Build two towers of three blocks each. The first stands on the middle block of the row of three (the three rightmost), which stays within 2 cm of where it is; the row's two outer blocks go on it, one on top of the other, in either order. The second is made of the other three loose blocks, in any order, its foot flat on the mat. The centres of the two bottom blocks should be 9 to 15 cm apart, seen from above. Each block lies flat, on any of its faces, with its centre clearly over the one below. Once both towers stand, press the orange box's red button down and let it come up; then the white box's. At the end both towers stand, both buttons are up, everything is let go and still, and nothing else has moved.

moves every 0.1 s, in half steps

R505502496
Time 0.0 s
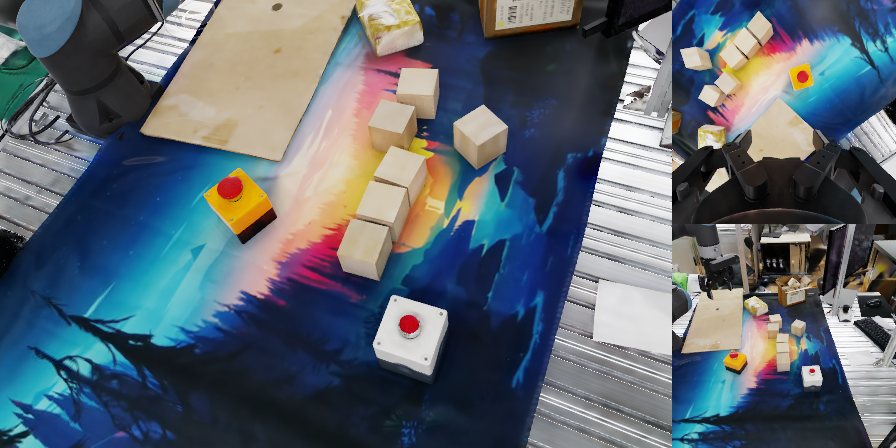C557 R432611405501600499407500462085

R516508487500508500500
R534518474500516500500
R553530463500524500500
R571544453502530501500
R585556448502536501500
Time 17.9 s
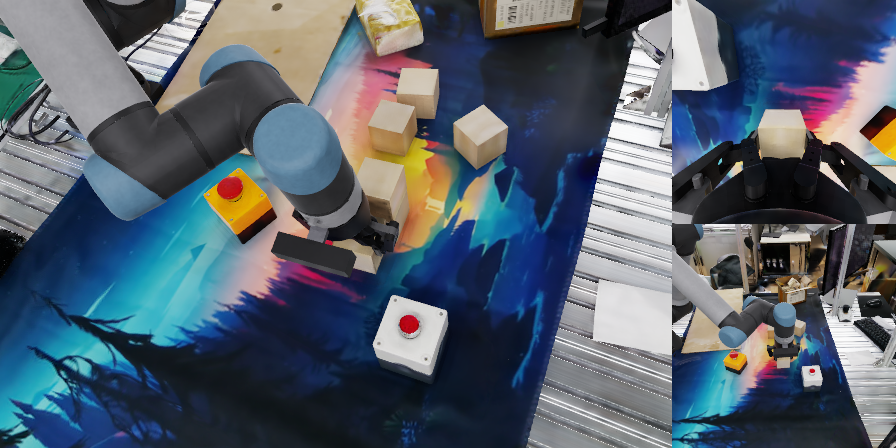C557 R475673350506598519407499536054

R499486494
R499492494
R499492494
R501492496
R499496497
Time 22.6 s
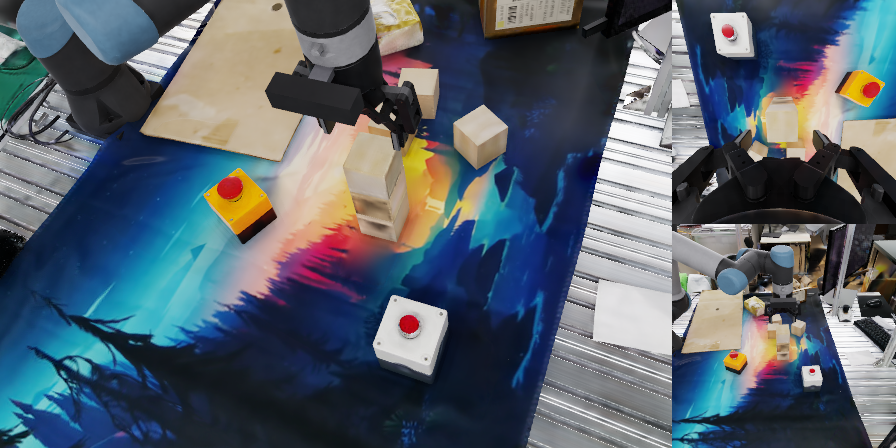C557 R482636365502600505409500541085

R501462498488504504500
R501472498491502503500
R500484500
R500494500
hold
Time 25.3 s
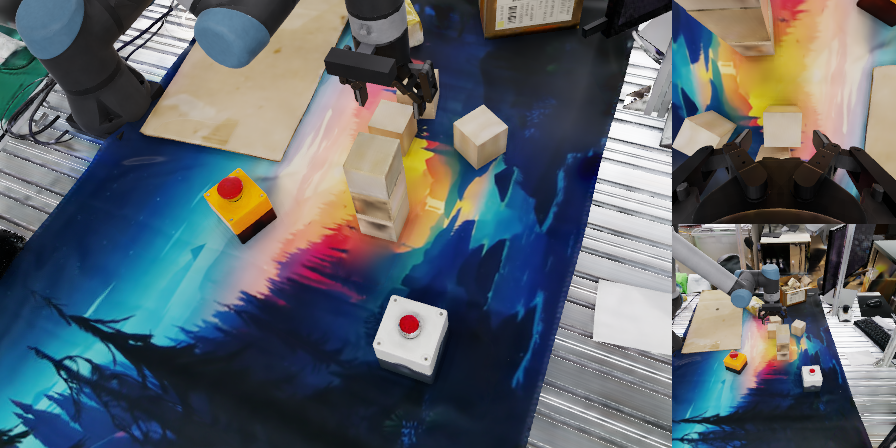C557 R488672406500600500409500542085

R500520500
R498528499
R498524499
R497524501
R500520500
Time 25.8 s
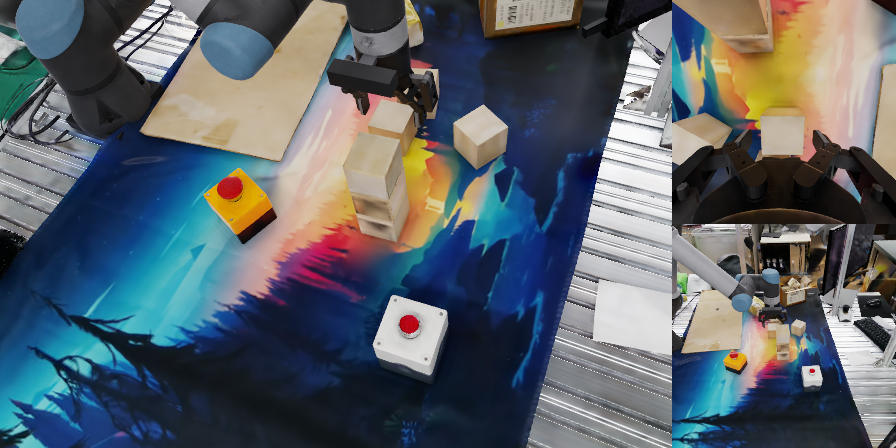C557 R488677406500600500409500542085

R500518500
R500514500
R499514502
R499514502
R499510502
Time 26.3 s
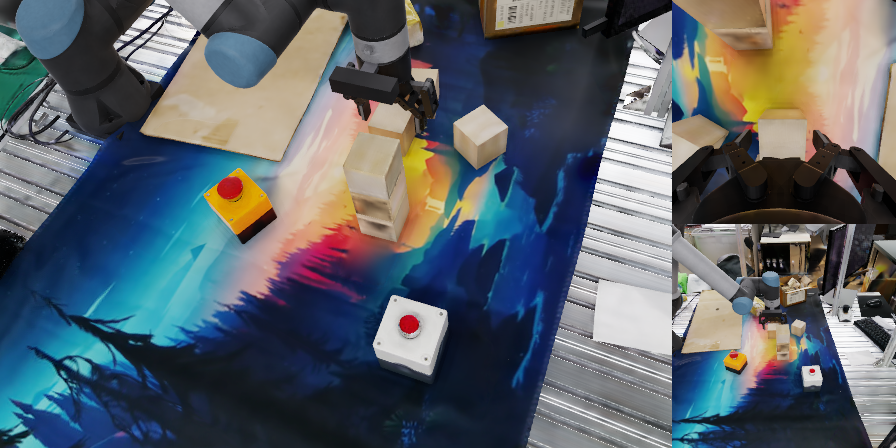C557 R488680406500600500409500542085

R499504502502500501460
R499500502502500501460
R500498500500500500460
R500498500500500500460
R500494500500500500460
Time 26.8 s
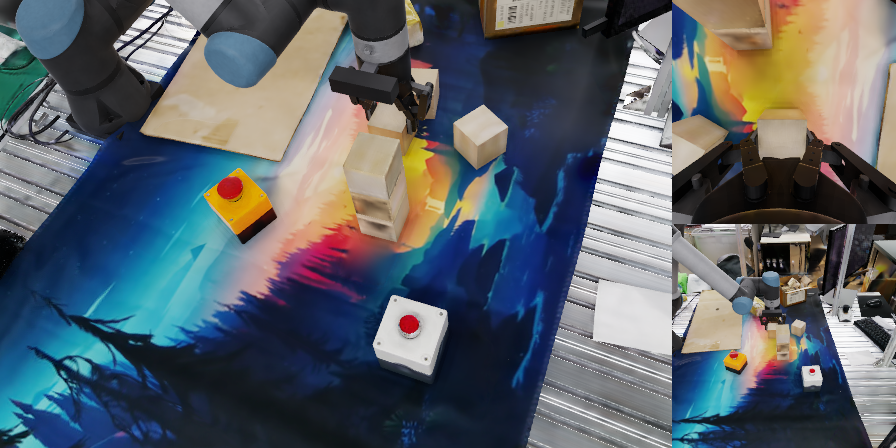C557 R488680406500600500409500542055

R499496502500500500460
R500484500500500500460
R500472500
R500462500
R500474500
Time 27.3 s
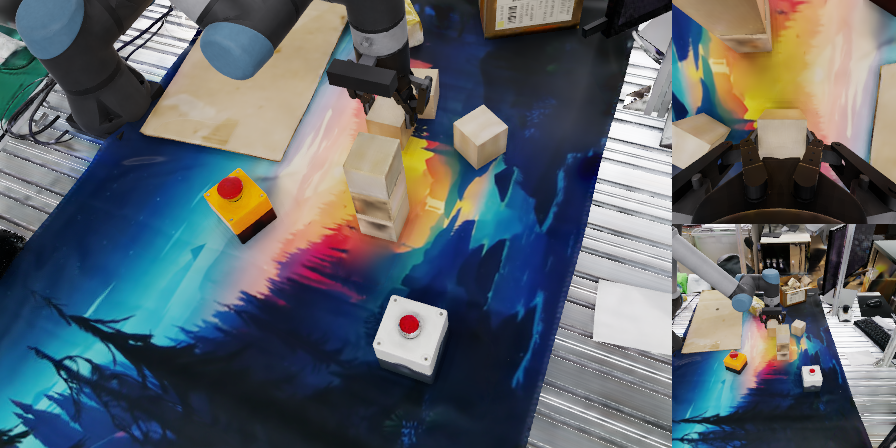C557 R488676407499600500409499542055

R503484499
R503494499
R503496499
hold
R500496500
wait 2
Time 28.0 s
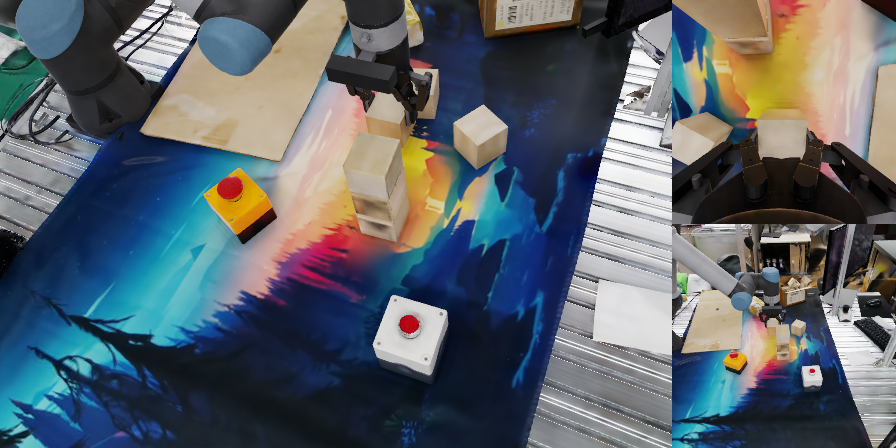C557 R488675407499600500409500542055

hold
hold
R510504488
R527510463
R535514451
R522510467
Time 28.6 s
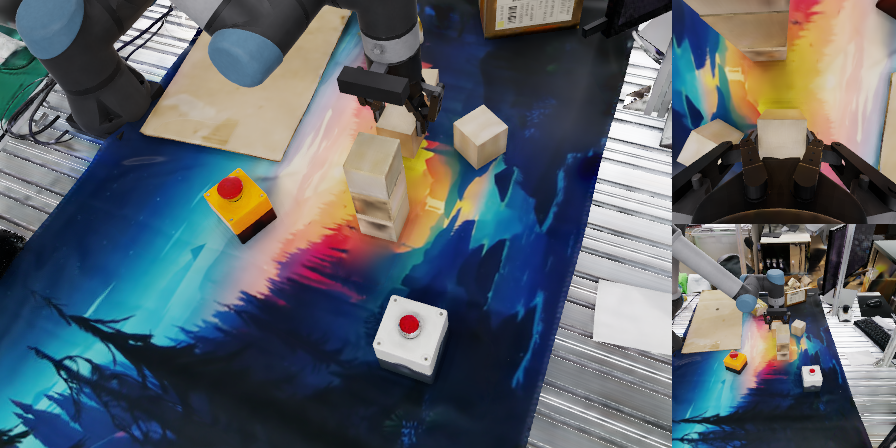C557 R492676401500600500409500542055

R505506489
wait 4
R501510498
R500518500
R500518500
R499516502
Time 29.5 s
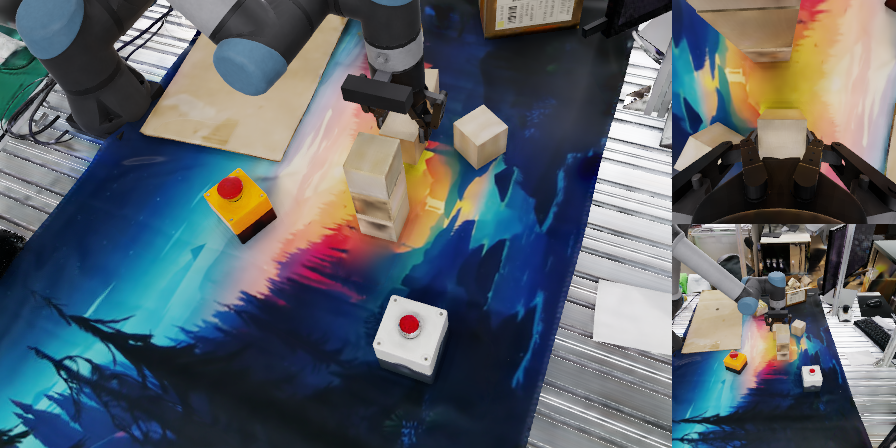C557 R493678400500600500409500542055

R500514500
R500512500500500500530
R500506500500500500530
R499502502500500500530
R499502502500500500522
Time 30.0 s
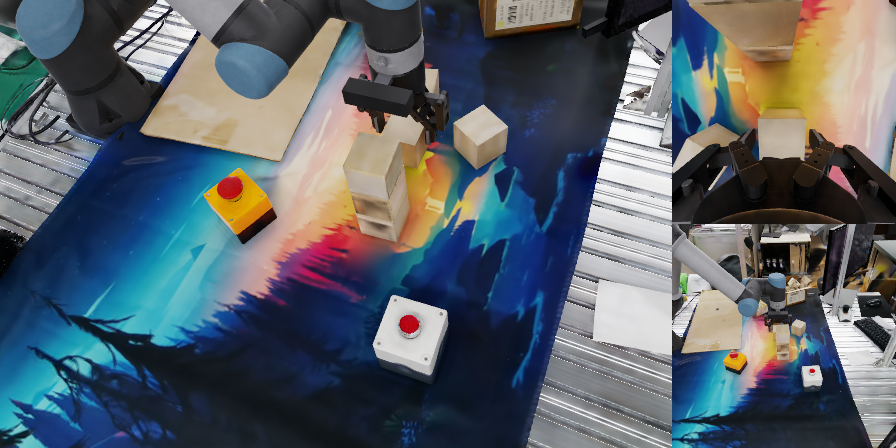C557 R493680400500600500409500542080

R499490502500500500510
R500478500
R500474500
R500472500500486500500
R500468500500472500500
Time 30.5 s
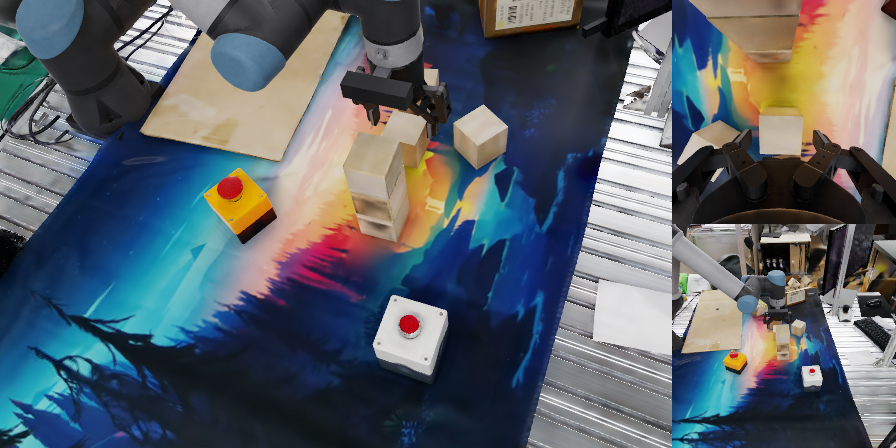C557 R492676400499600500407499538085

R501468498500470500500
R501480498501484498500
R503490499
R503494499
R501494498
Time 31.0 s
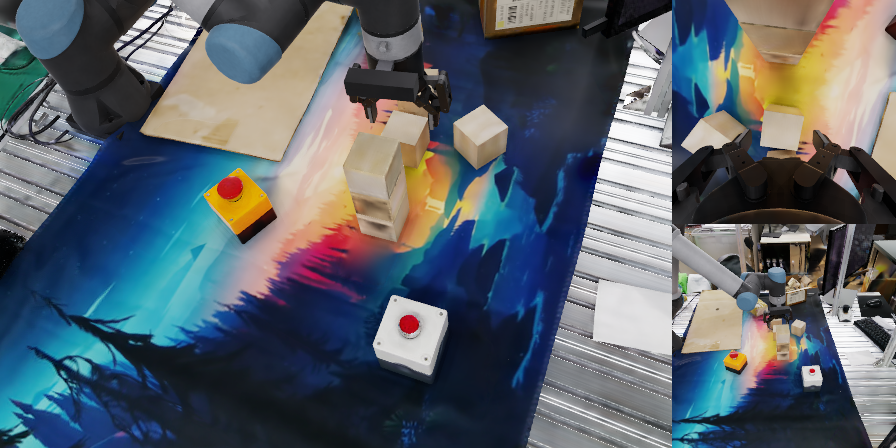C557 R492673400500600501404500529085

R500496500
hold
hold
hold
R519498548500496500500
R543496638500488500500
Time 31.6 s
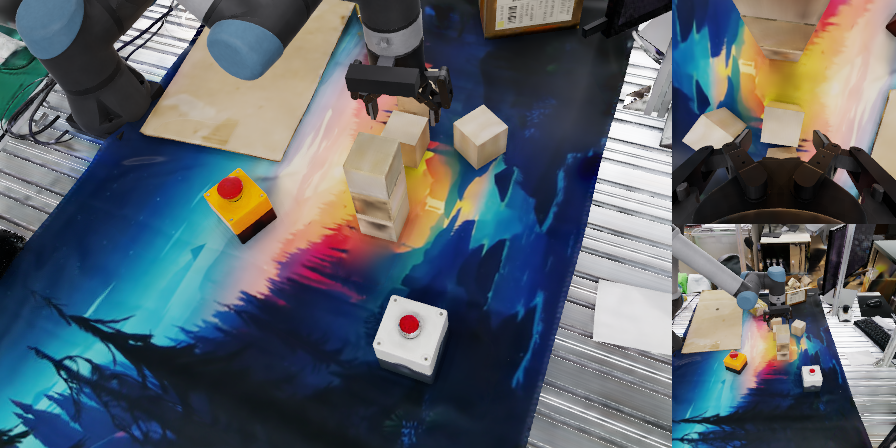C557 R494672405500600500404500527085

R551496677500486500500
R530498618499490502500
R509502537
hold
R500504500
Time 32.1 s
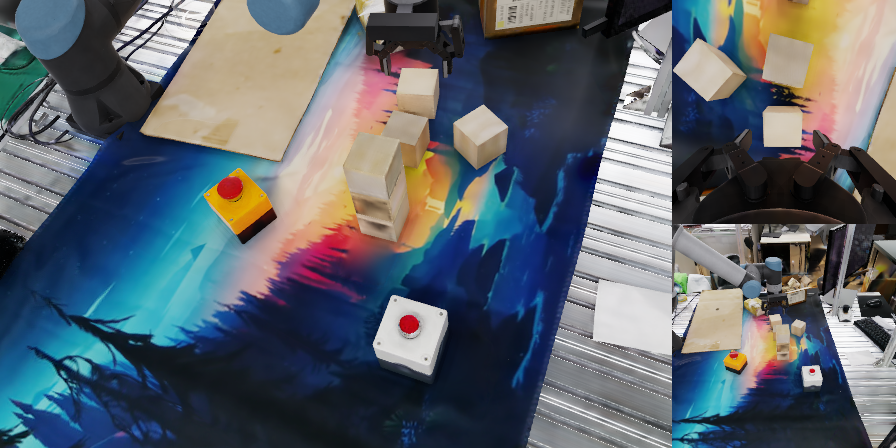C557 R499671423500600500402500522085

hold
hold
hold
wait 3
R500512500
R499524502
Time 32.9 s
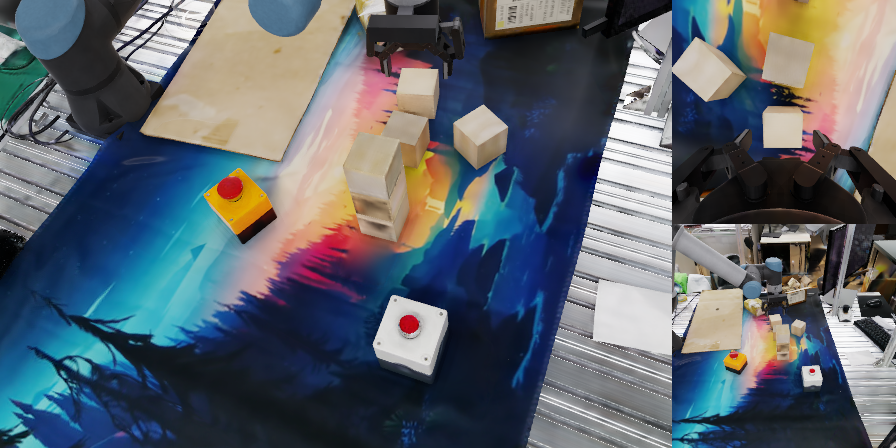C557 R500673423499600500402500522085

R499534502
R499534502
R500534500
R499522502
R497516501
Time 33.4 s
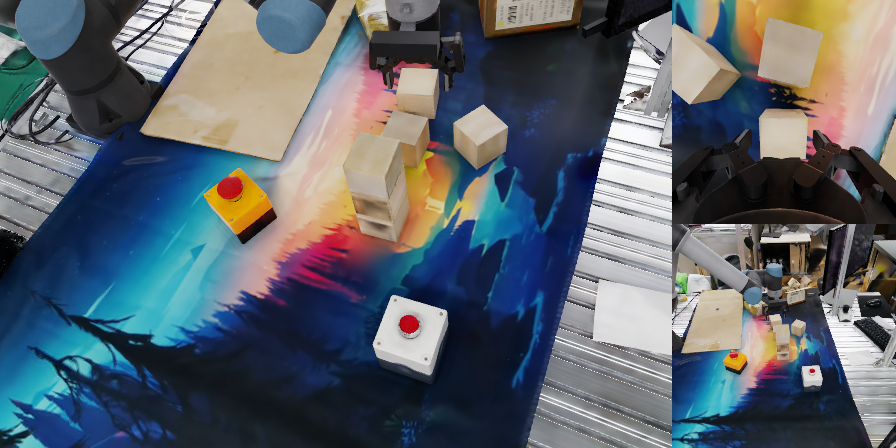C557 R500679424500600500402500522085

R497512501
R497510501500500500460
R498504499500500500460
R498500499500500500460
R498500499500500500460
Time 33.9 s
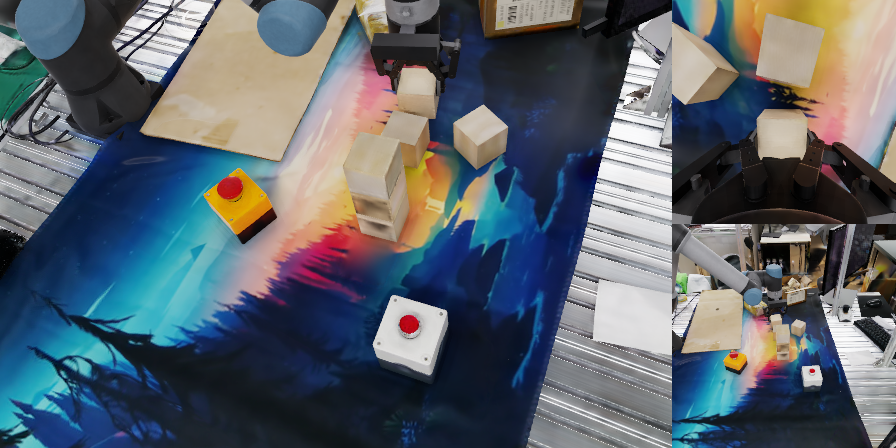C557 R500680424500600500402500522057

R497496501500500500460
R497496501500500500460
R498482499500500500460
R498474499
R501464498
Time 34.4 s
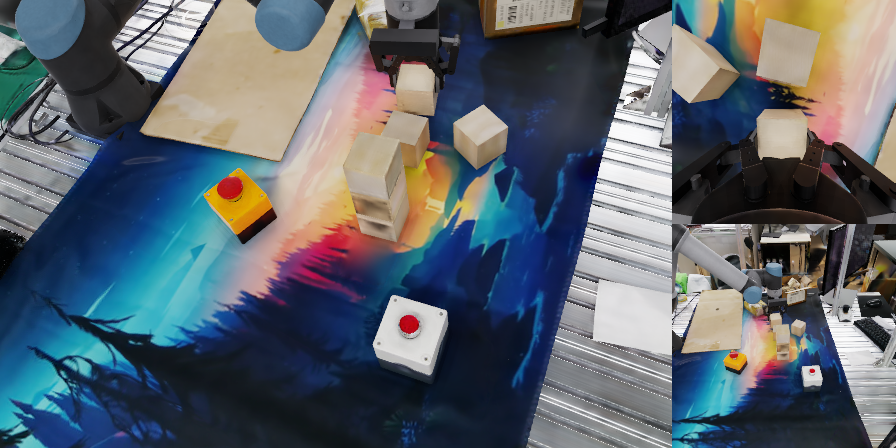C557 R499677424499600500402499522057

R501462498
R501460498
R501464498
R501466498
R501464498
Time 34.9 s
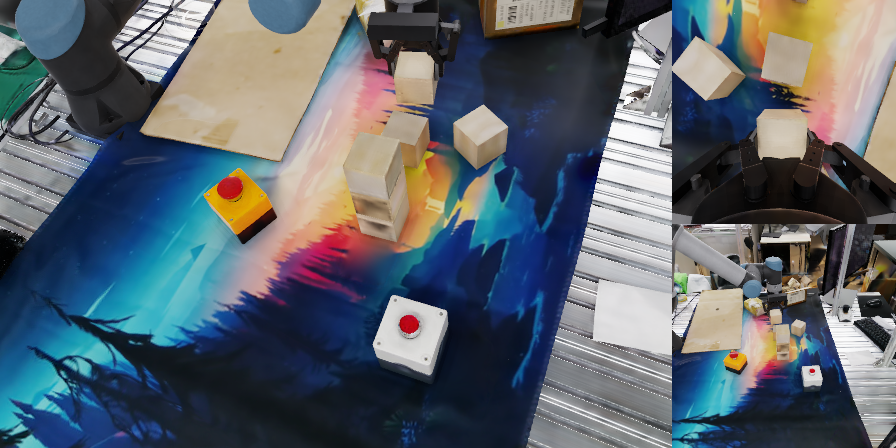C557 R499671424499600500402499522057

R501462498
R501460498
R501460498
R501460498
R501472498
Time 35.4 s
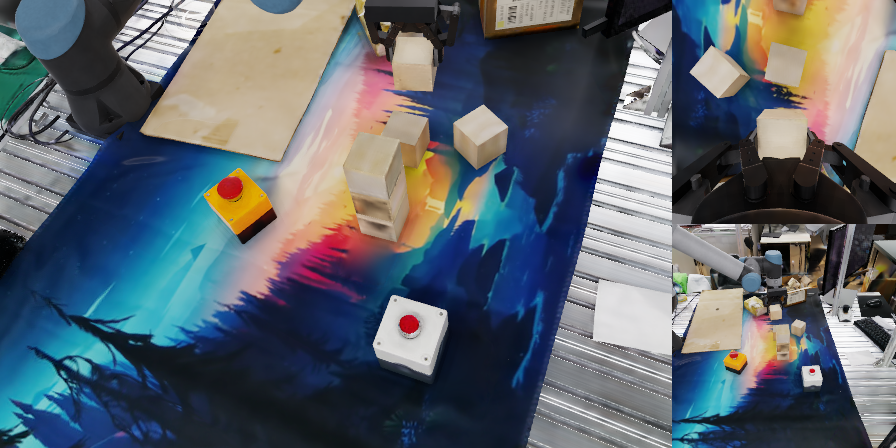C557 R499663424499600500402499522057

R501486498
R501494498
R501494498
R501494498
R501496498
R500496500
hold
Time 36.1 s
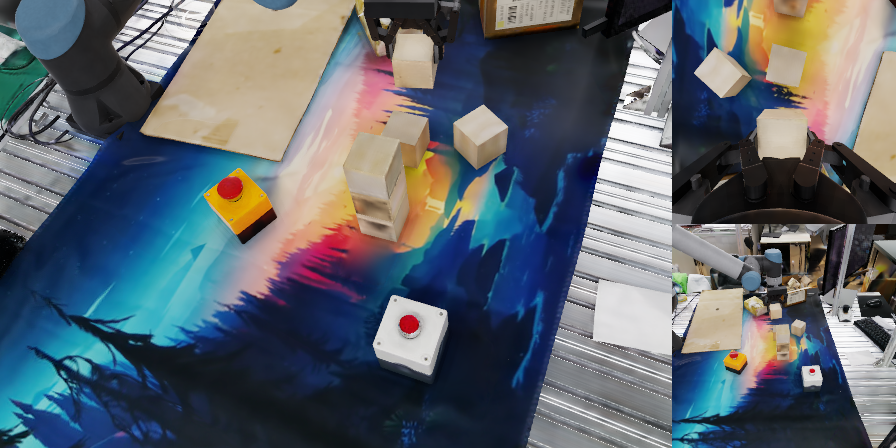C557 R499662424499600500402499522057

hold
hold
hold
R488500449500512500490
R463498356500536500490
R450498321501546498490
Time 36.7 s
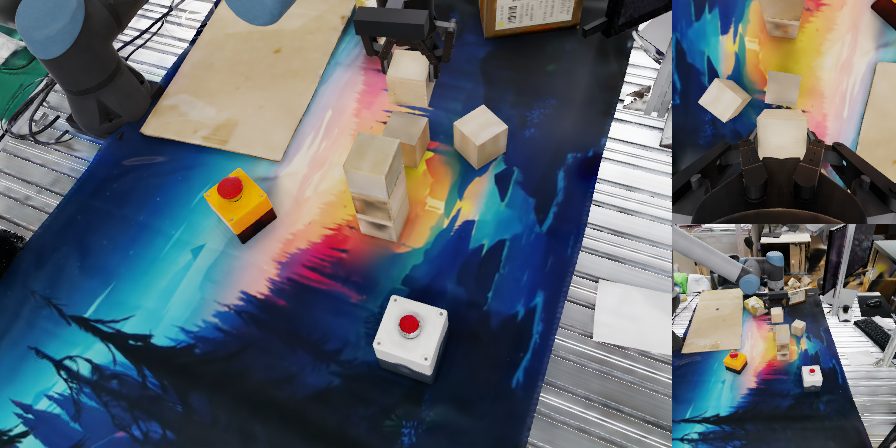C557 R496662409499600500406500533057

R464498383501532498490
R488500468500510500490
hold
hold
hold
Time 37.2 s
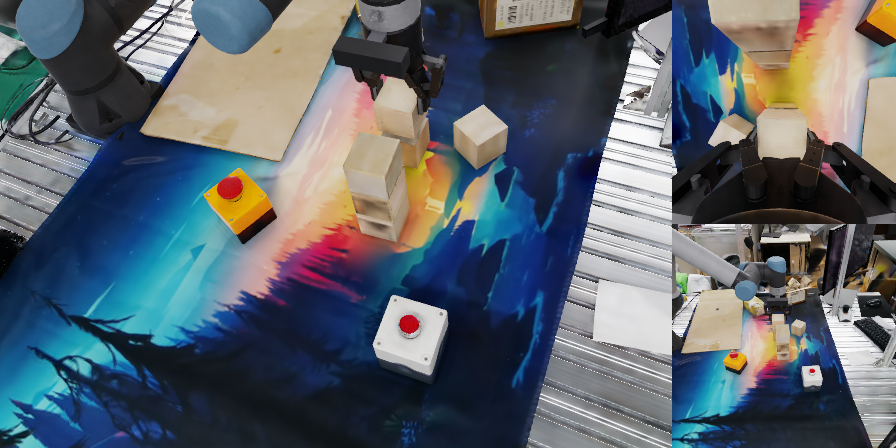C557 R493661400500600500409500542057

hold
R500510500
R500520500
R500522500
R500518500
R500512500500500500528
R499510502500500500528
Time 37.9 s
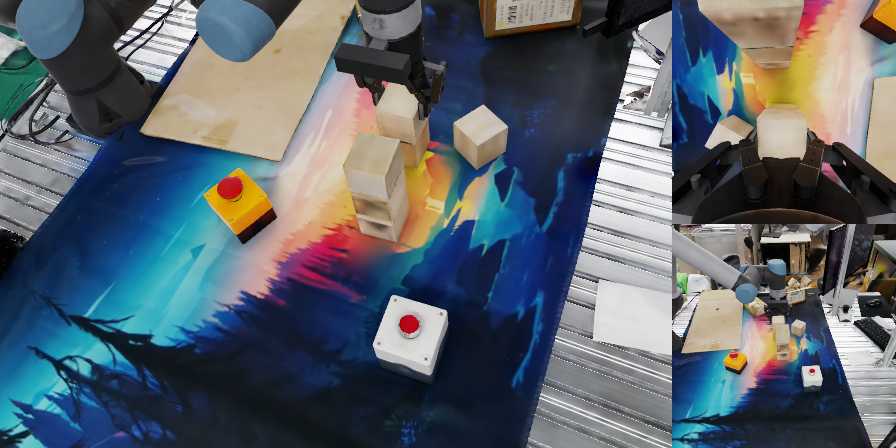C557 R493664400500600500409500542061

R497506501500500500528
R497504501502500501520
R499492502502500501509
R500478500
R500476500
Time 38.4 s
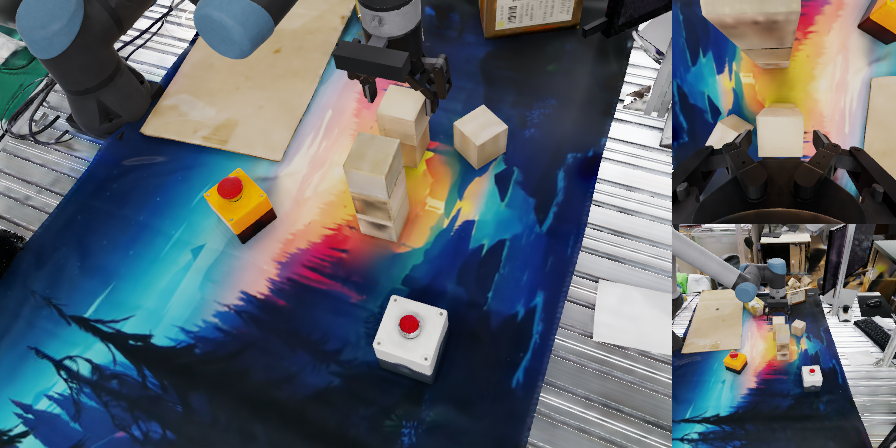C557 R493662400500600500409499542085

R500474500500516500500
R500474500500534500500
R501468498500546500500
R501468498500546500500
R500468500498544499500
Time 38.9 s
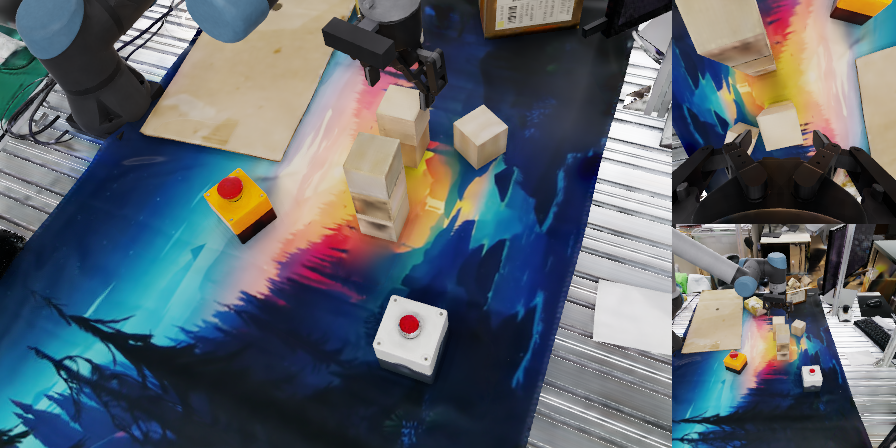C557 R493657400499600500424499565085

R500468500498546499500
R500468500500546500500
R501468498500546500500
R501478498500528500500
R501490498500512500500
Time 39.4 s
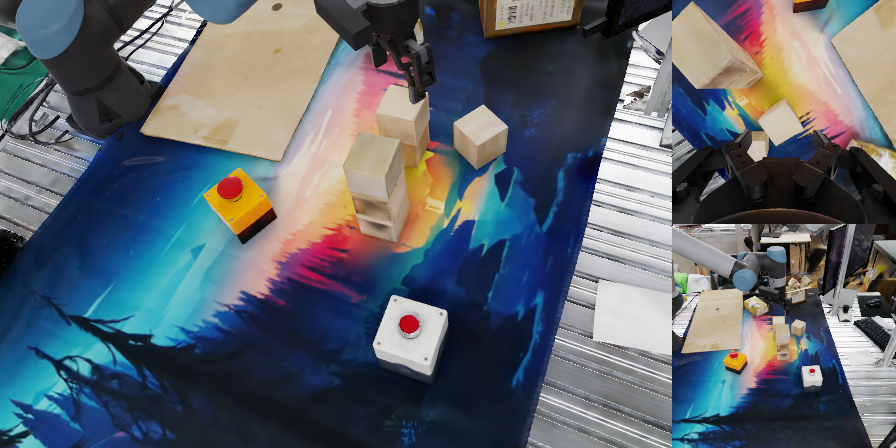C557 R493651400500600500447500585085

hold
hold
hold
R517504497
R560520489
R612542483
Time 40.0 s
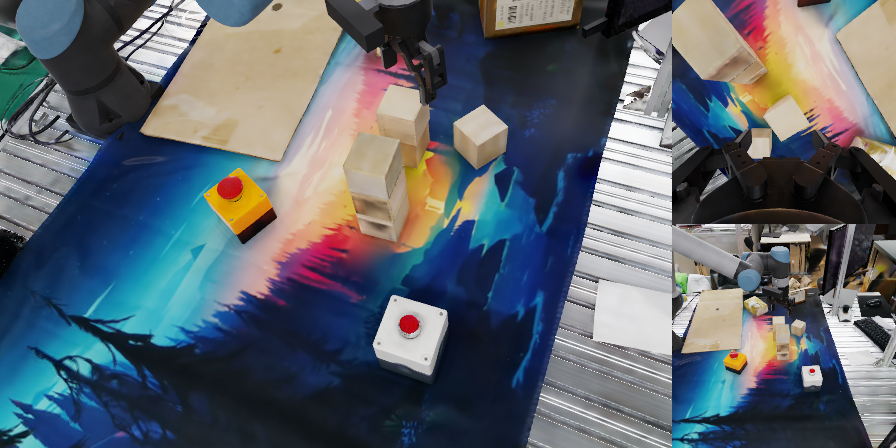C557 R499652399500600500447500585085

R644564485
R637572492
R597560499
R547532502
R513510502
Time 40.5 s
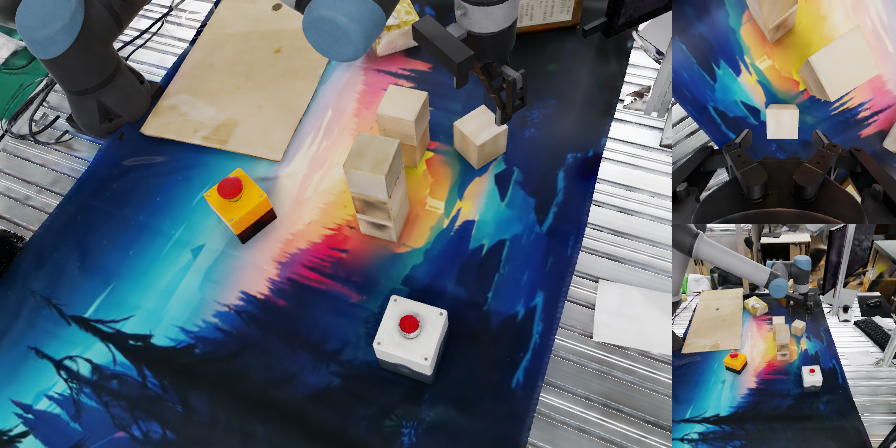C557 R521664397499600500447500585085

hold
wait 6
R500512500
R500524500
R499534502
R499534502
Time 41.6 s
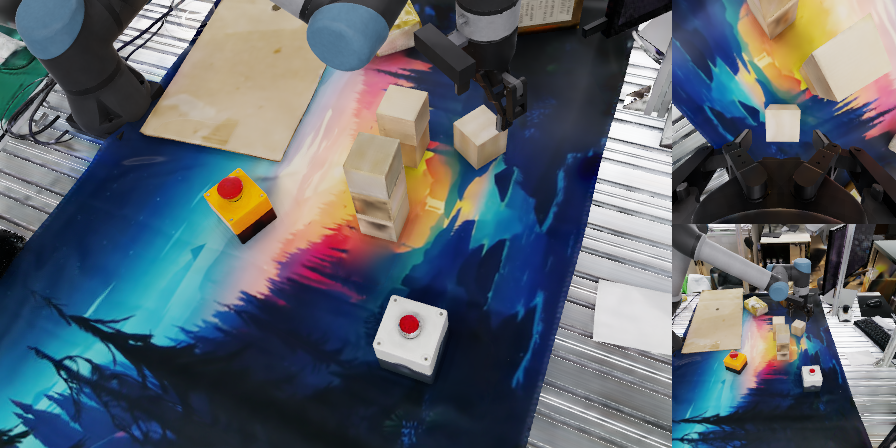C557 R522668397500600500447500585085

R499534502
R497524501
R497524501
R497528501
R497536501
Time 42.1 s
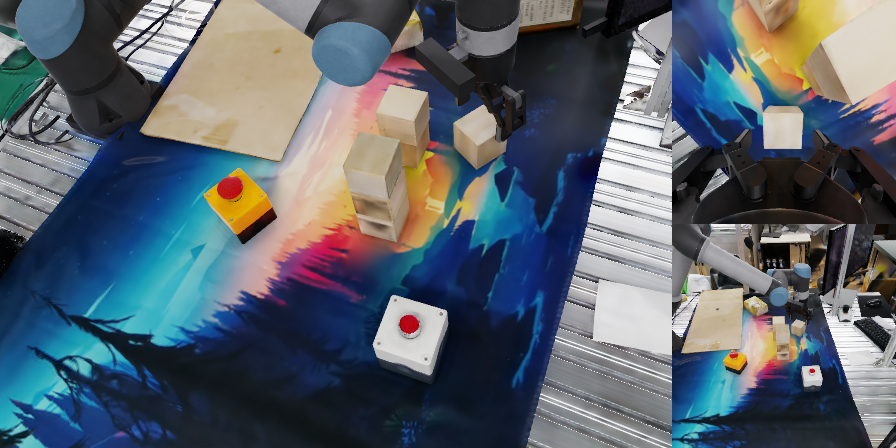C557 R522674397500600500447500585085

R497534501
R497532501
R497524501
R497520501
R497516501
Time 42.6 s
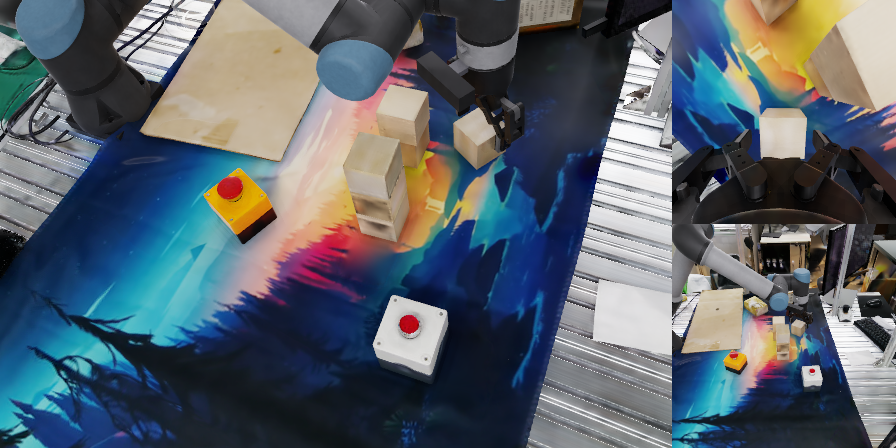C557 R522679397500600500447500585085

R497512501500500500460
R496506502500500500460
R496500502500500500460
R497498501500500500460
R497498501500500500460
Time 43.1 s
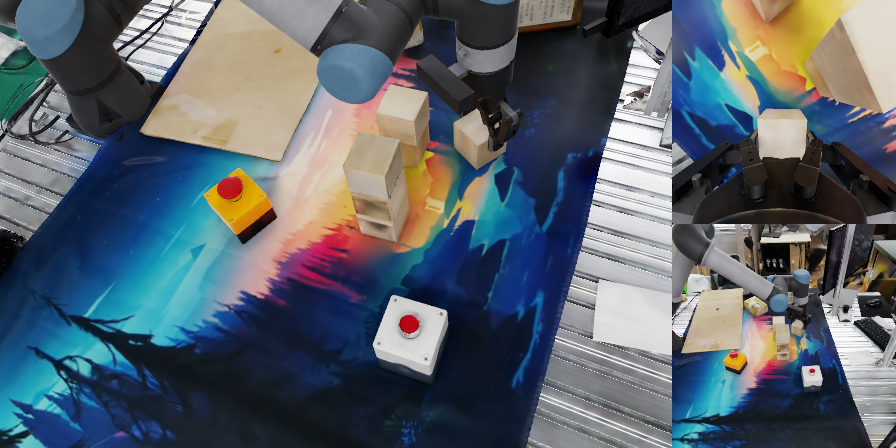C557 R522680397500600500447500585055

R497498501500500500460
R497484501500500500460
R498474499
R500474500
R501474498500484500490
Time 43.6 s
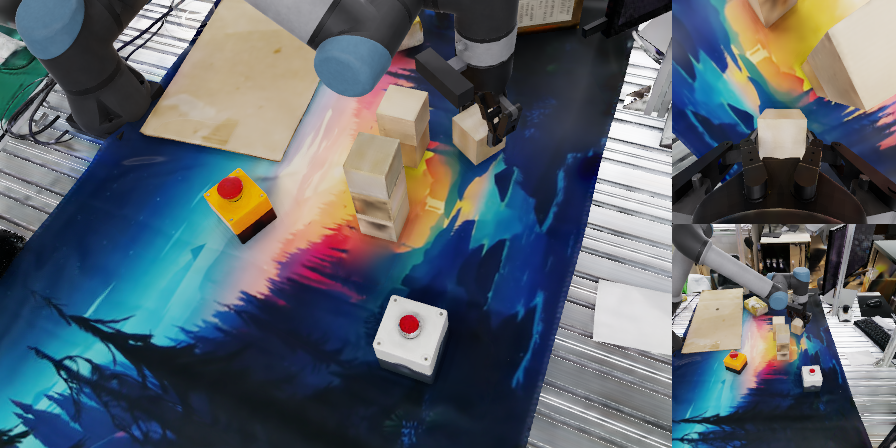C557 R521677397499600500446499584055

R501472498500466500490
R501464498500454500490
R501464498498454499490
R501474498499470497490
R501486498499486497490
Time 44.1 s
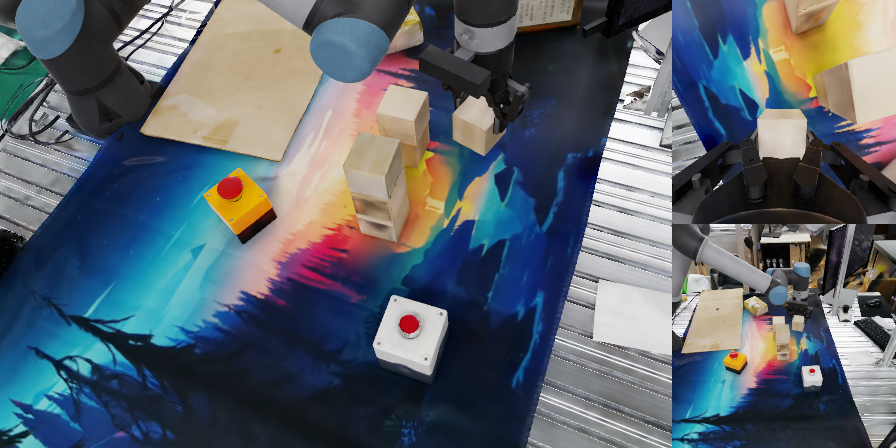C557 R521672397500600500425500566055

R501494498
R499494497
R499494497
R499494497
R501496496
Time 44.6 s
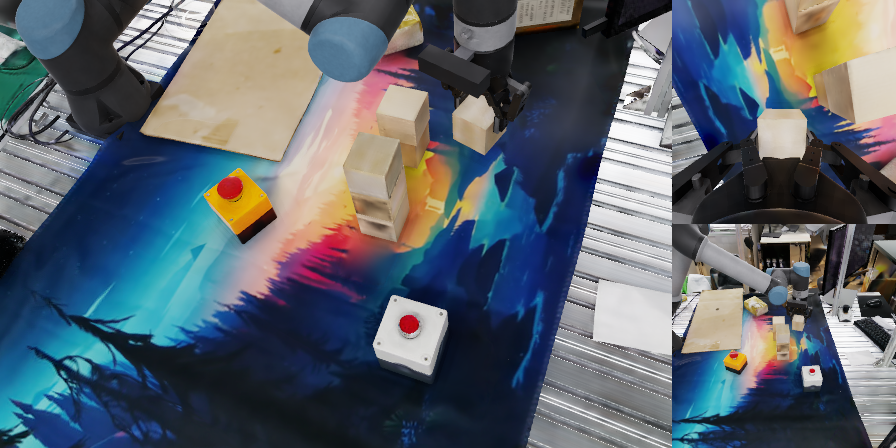C557 R521671397500600500425500566055

R499498497
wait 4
R495468526499490502490
R477400583499466502490
R453342634500444500490
R447354628501448498490
R467424572500472500490
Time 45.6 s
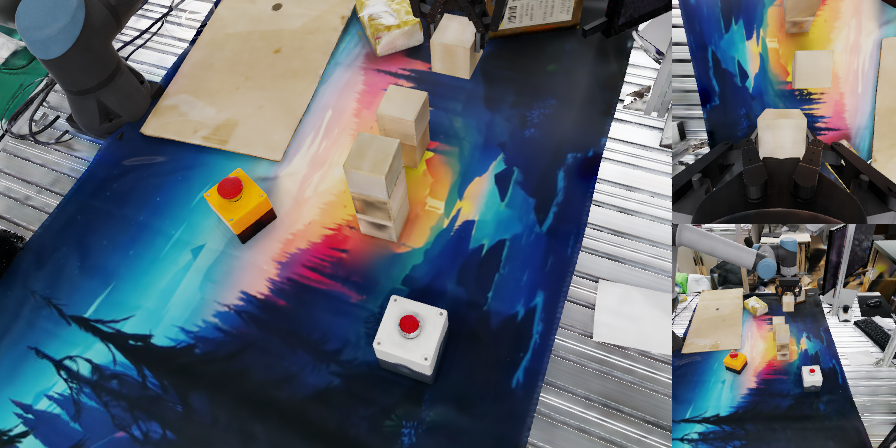C557 R514648416500600500410500543055

R490480522500492500490
R499502504
R499504504
R499504504
R499504504
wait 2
R461500458
R383500387
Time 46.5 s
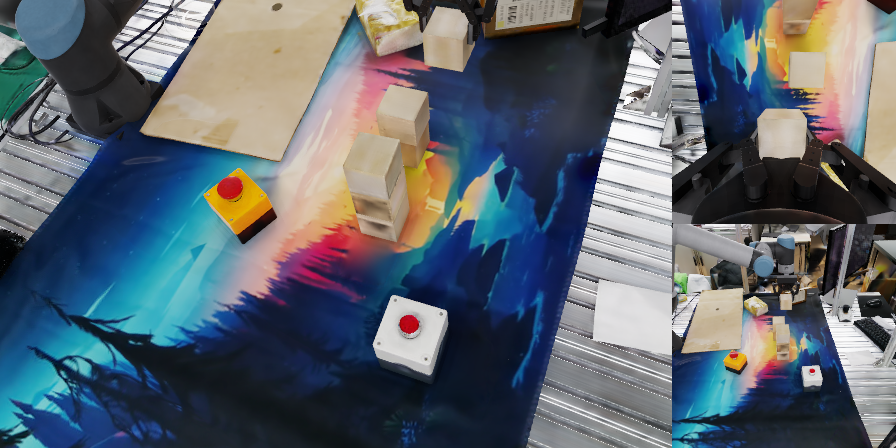C557 R509647413500600500409500541055

R348500364
R399500417
R469498475
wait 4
R501508498
R501518498
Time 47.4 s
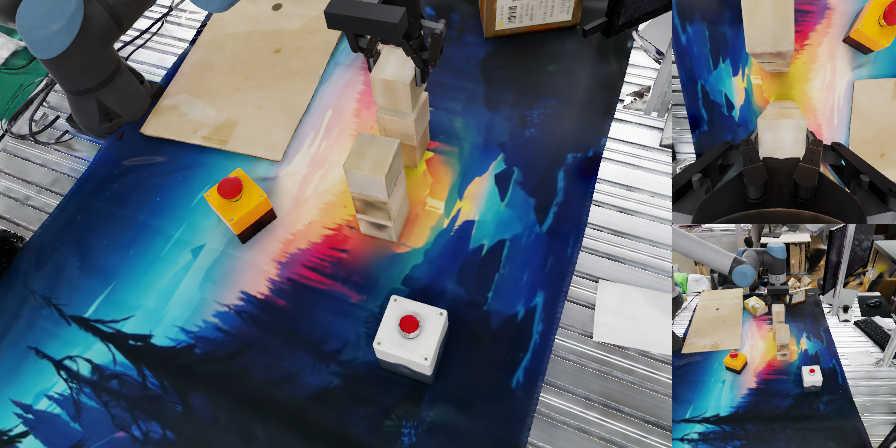C557 R493647400500600500409500541055

R500520500
R500516500
R500510500502500501530
R498508499501500503530
R497506501501500503530
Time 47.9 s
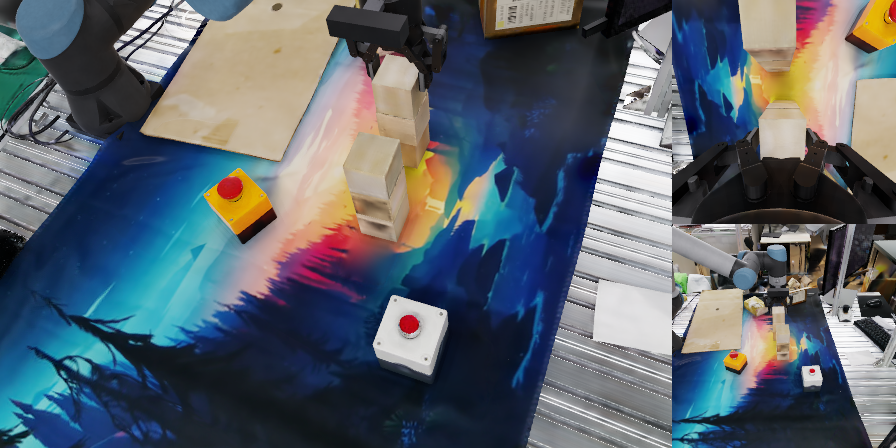C557 R493650400500600500409500541068

R498504499500500500522
R500492500500500500510
R500480500
R499468502
R499466502
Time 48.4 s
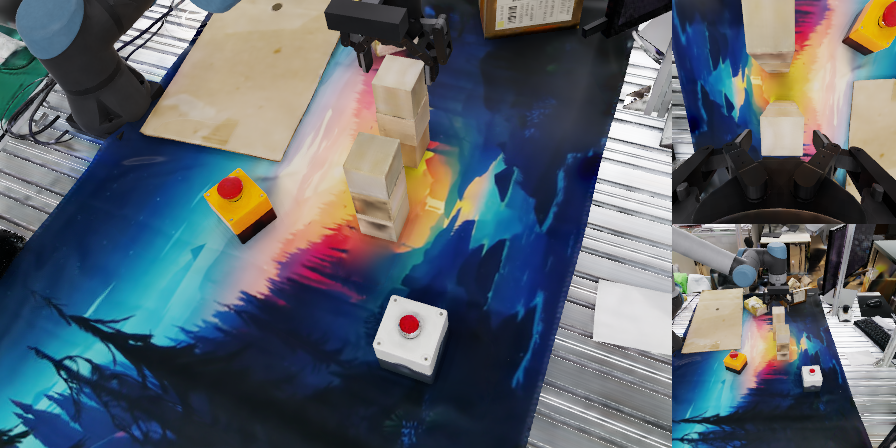C557 R493646399500600500409500541084

R500464500
R502468501
R502466501500500500460
R499466502500500500460
R500464500500500500460
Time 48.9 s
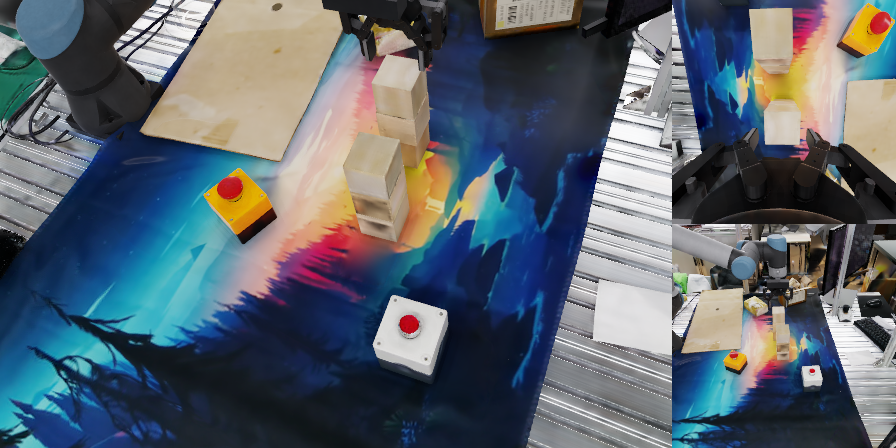C557 R493639400500600500409500541060

R500464500500500500460
R500464500500500500460
R500474500500500500460
R500486500500500500474
R500496500500500500488
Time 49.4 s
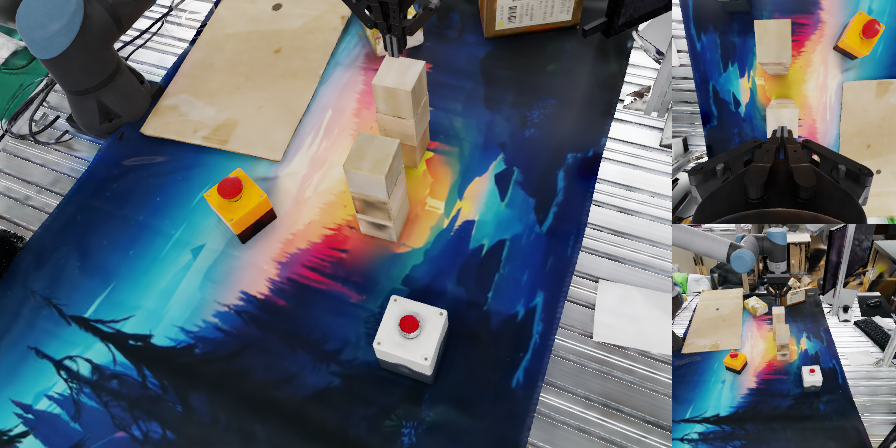C557 R493634400499600500409499541001

hold
hold
R486504488
R448520456
R395544416
R342568391
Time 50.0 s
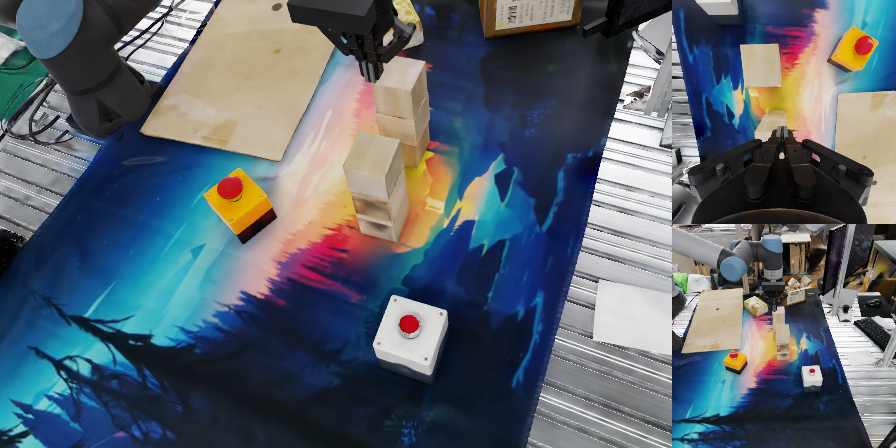C557 R481639390499600500409499541001

R303584392
R283592412
R287590442
R311584471
R350570492
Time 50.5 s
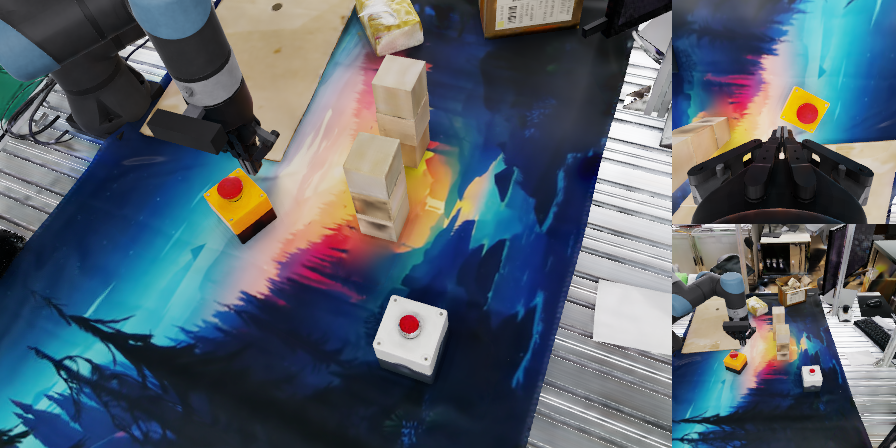C557 R436659375500600500409499541001

R403544501
R457520503
R490506501
R500502500
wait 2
R499504502
R499506502
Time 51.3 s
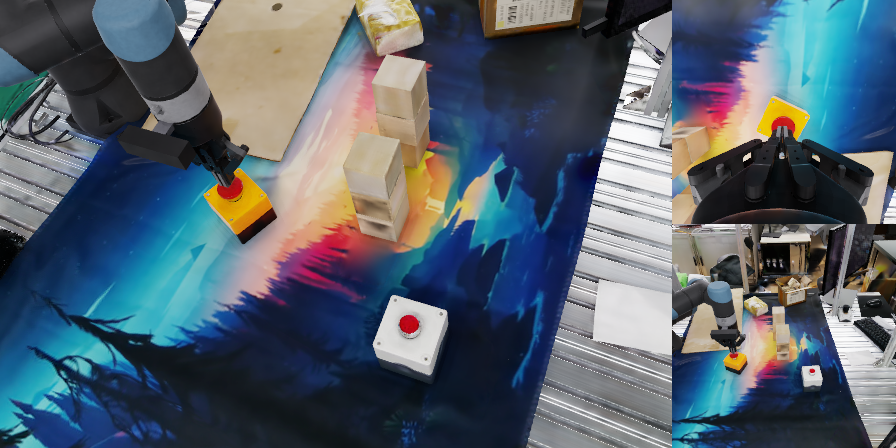C557 R427663375500600500409500541001

R497508501
R498508499
R500508500
R500508500
R499508502
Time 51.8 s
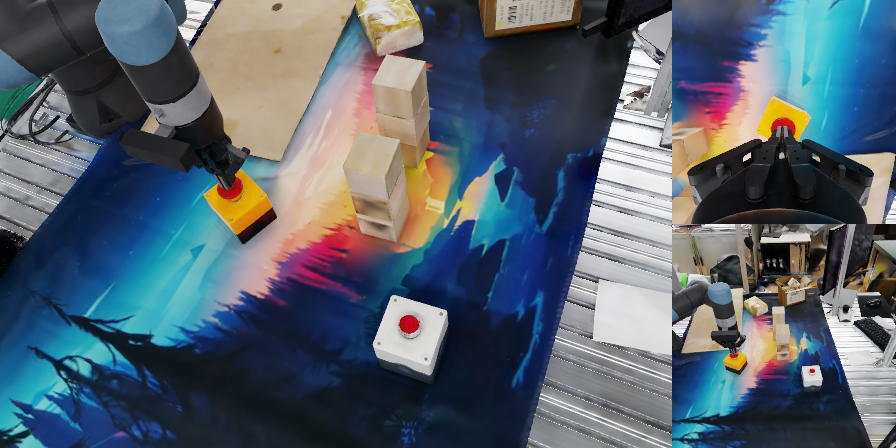C557 R427664375500600500409500541001

R499508502
R499508502
R500508500
R500508500
R499508502
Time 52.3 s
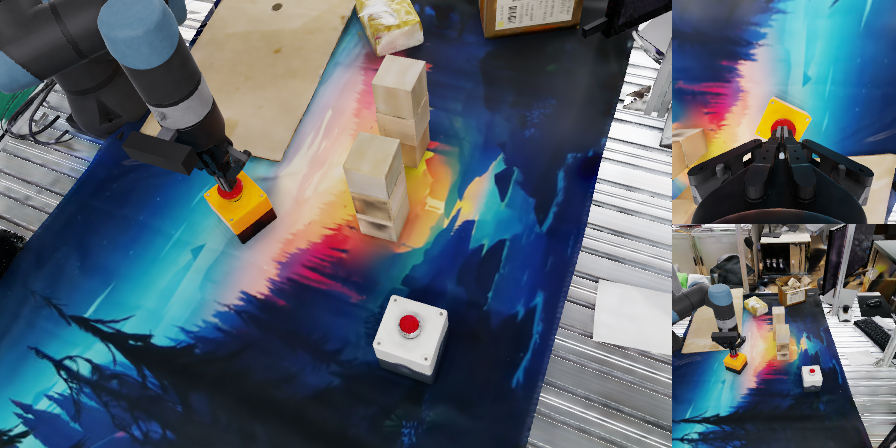C557 R427665375500600500409500541001

R499508502
R499506502
R500504500
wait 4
R499490502
R499478502
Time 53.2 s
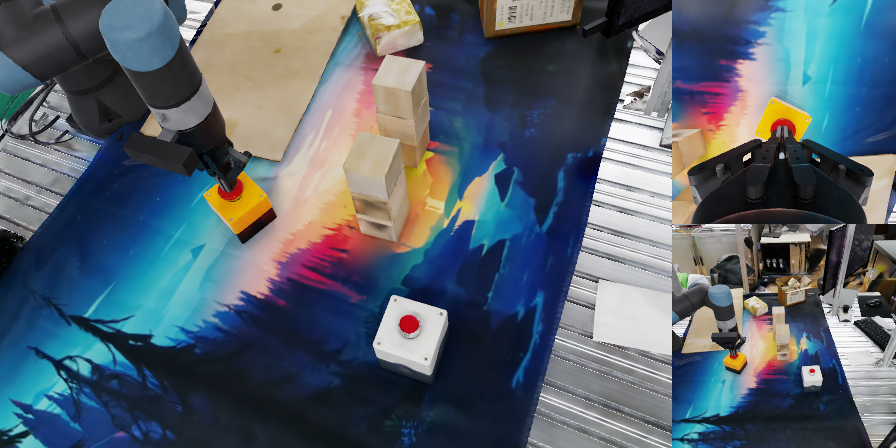C557 R427665375500600500409499541001

R500466500
R501464498
R501474498
R501486498
R501494498
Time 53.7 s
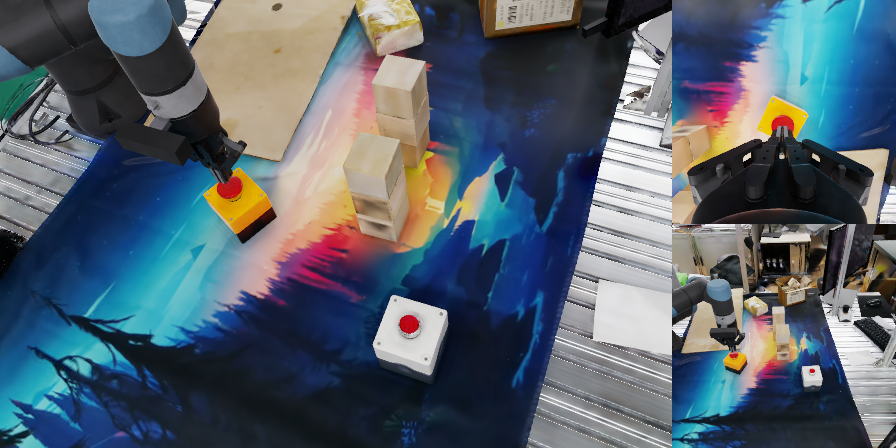C557 R427661375499600501409499541001

R501496498
R501496498
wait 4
R504496493
R519490474
R540482447
R562474421
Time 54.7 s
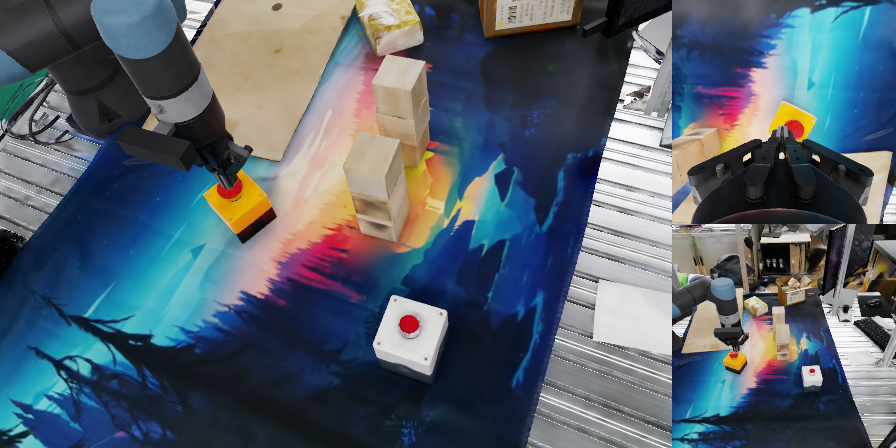C557 R432658369500600500409500541001

R580472400
R600474384
R614482374
R624490373
R628502378
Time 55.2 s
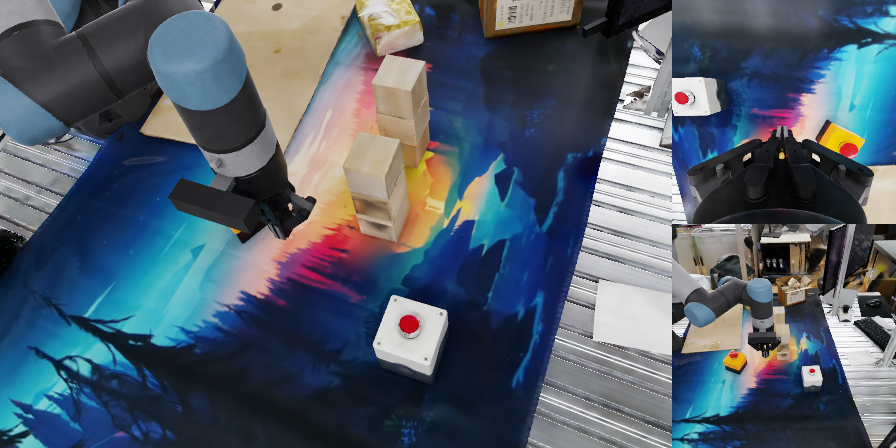C557 R456652342500600500409500541001

R632514383
R627524394
R620532409
R606534426
R589536444
